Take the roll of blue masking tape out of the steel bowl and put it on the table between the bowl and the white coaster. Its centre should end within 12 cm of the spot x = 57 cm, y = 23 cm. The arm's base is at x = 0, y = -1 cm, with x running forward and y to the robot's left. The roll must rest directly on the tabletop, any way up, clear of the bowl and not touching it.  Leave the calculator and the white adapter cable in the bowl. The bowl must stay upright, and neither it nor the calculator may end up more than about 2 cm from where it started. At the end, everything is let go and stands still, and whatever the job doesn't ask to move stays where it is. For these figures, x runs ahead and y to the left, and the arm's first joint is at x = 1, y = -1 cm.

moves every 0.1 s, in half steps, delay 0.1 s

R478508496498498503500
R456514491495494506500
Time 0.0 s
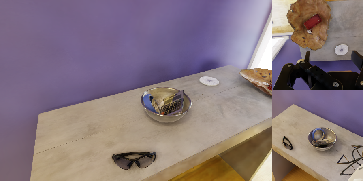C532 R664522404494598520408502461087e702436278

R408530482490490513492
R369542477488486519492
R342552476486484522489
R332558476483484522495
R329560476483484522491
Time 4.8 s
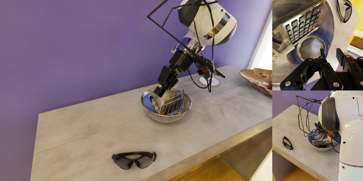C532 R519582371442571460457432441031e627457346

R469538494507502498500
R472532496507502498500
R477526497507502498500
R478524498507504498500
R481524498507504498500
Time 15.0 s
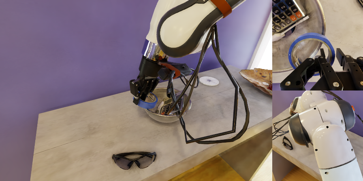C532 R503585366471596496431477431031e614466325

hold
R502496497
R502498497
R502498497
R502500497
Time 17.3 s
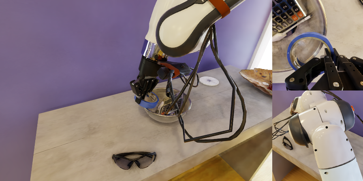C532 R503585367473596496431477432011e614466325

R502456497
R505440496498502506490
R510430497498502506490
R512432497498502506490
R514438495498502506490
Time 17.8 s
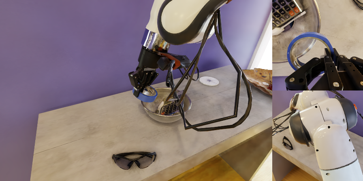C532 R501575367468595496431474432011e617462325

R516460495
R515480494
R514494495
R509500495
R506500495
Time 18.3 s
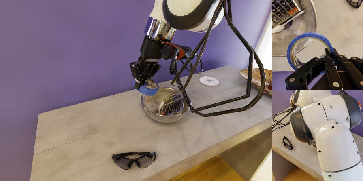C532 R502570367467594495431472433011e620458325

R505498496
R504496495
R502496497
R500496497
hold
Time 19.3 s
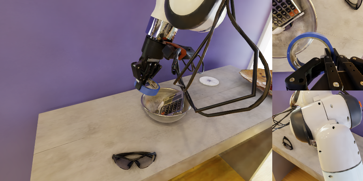C532 R503569366467594495431472433011e621456325

R543508523505486494490
R586512546507472488490
R621512566509464485490
R650510578509456479490
R662508578507454478490
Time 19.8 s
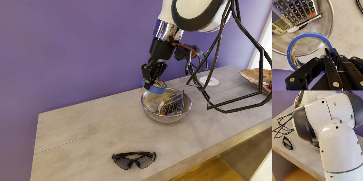C532 R516573374473596496441481421011e624453328

R667506571506452476490
R668504567506450476490
R668506564506450476490
R665506564506450476490
R662516565506452476490
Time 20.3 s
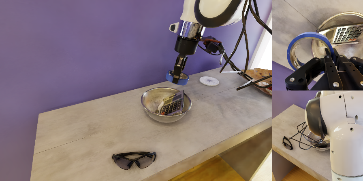C532 R543576388487599497464492407011e632446334

R659524565507452478490
R637550558506460479490
R615572551505466484490
R570596537505478491490
R536614525504486495490
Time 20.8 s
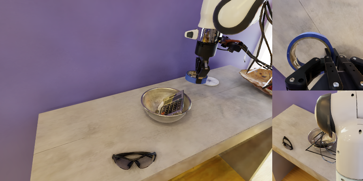C532 R571585399500600499491499400011e636445339

R509614517502494497490
R496606515
R489582517
R484562521
R482546524
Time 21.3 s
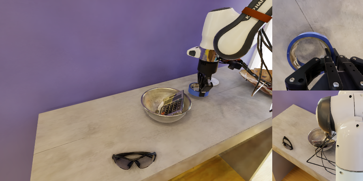C532 R575601398503600501495501400011e631451342

R480538523
R482530524
R481524521
R483518522
R483514519
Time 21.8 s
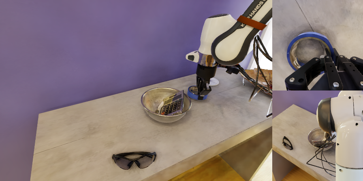C532 R574604399503600501495501400011e629454344

R484514521
R485514519
R487514517
R491512511
R494508505
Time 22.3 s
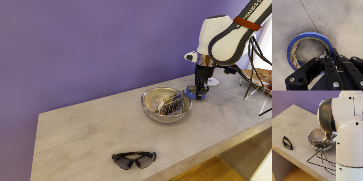C532 R573606401501600501493501400011e628455345

R498502499
hold
hold
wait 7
R502500497498500499526
R502500497498500499526
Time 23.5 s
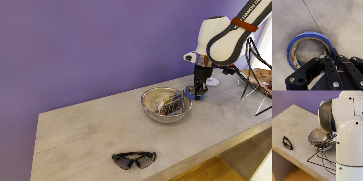C532 R572606401501600501494501400012e627456346

R501500498498500499525
R500498503500500500515
R498494506502500501505
R498494506
R499494504
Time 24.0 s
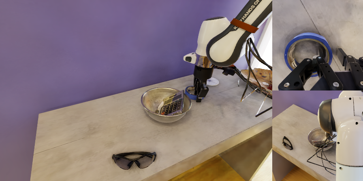C532 R572607401502600500494500400037e627456346

R500496503
R500496503
R502496501
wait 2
R502472501500500500512
R500448500500500500512
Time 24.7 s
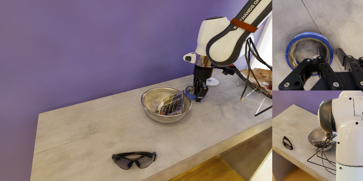C532 R572606401502600500494500400040e628455345

R505408494500500500525
R512378484501500498517
R524360473501500496531
R532354459501500496521
R536380457501502496517
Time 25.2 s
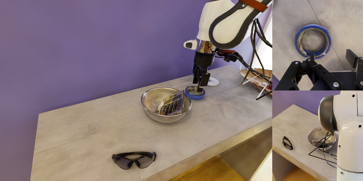C532 R570587402500600500495500400079e635447342

R536410460501504496508
R533450470501504496506
R530480478501504493500
R525498484501504493500
R520504487503504492500
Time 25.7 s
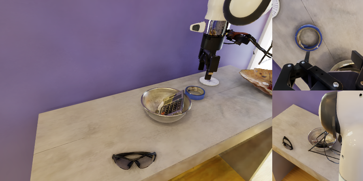C532 R572576398499600499495499400087e644439337

R517502491502504494500
R515500491502502494500
R511500493
R509498495
R505496496
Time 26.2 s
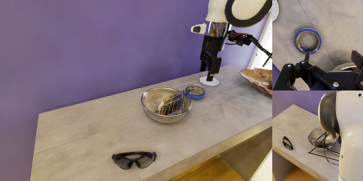C532 R574577397502600500494500400087e644438337

R504496498
hold
hold
hold
hold
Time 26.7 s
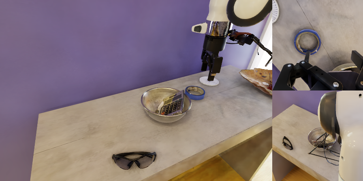C532 R575576397502600500494500400087e645438337

hold
hold
hold
hold
hold
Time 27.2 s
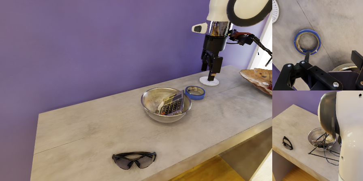C532 R575576396502600500494500400087e645438337

hold
hold
hold
hold
hold
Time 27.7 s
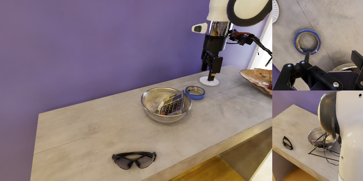C532 R575576396502600500494500400087e645438337

done
